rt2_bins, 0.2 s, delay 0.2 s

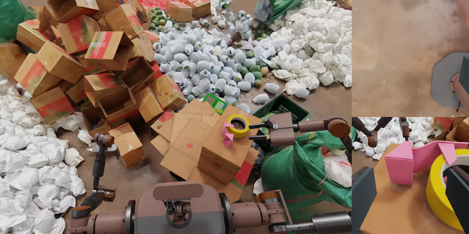R 306 -341 1168, 21 84 -49, 96 -28 -6, 51. L 449 418 661, 0 1 -100, 1 -100 -1, 78. Camera -119 12 1940, 56 -3 -83, -6 -100 -1

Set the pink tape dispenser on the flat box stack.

0 127 143 112 129 125 126 88 128 128 128 128 128 128 0
